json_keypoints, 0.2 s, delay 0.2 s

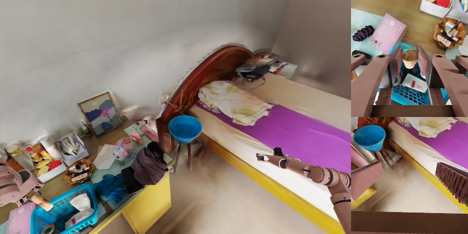R 577 -459 142, 73 0 -68, 0 -100 0, 81. L 344 551 227, 21 34 -92, 87 -49 1, 24. Base. Camera 58 -1 869, 75 1 -66, -1 -100 -1
{"right": {"points": [489.2, -459.5, 224.3, 577.0, -408.8, 142.5, 576.8, -510.2, 142.2]}, "left": {"points": [319.6, 509.9, 336.6, 363.3, 540.1, 226.8, 325.3, 561.7, 226.3]}, "base": [0.0, 0.0, 0.000]}

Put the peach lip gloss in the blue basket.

{"right": {"points": [489.3, -459.5, 224.4, 577.2, -408.7, 142.7, 576.9, -510.1, 142.4]}, "left": {"points": [296.3, 490.1, 258.4, 333.3, 535.2, 153.0, 315.6, 544.5, 152.7]}, "base": [-0.1, -0.1, 0.001]}
